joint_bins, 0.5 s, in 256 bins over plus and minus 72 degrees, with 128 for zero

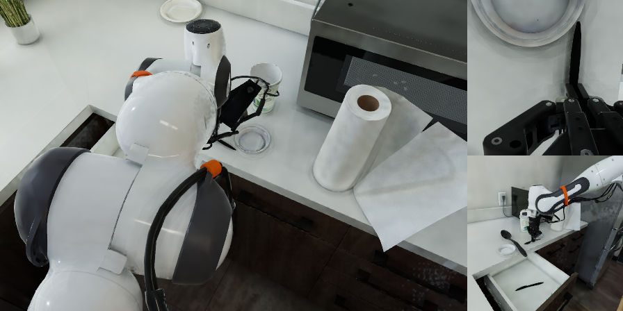R joints 2 36 21 -91 -16 125 -63, 656 223 16, 0 -1 -100, -100 -2 0, 7. Camera 164 -146 794, 49 30 -82, 52 -85 0

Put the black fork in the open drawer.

128 113 134 113 131 128 134 0
